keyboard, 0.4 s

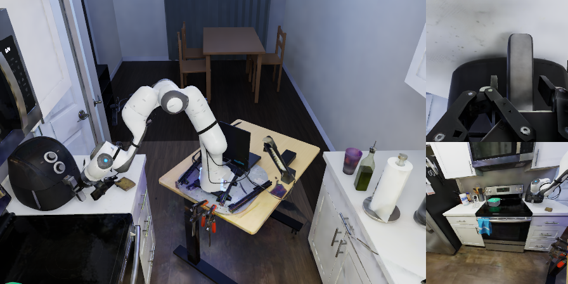R -671 1077 1177, -61 74 28, -41 1 -91, 58. Camera 1160, 0 56 83, 100 0 0

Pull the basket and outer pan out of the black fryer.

> x58
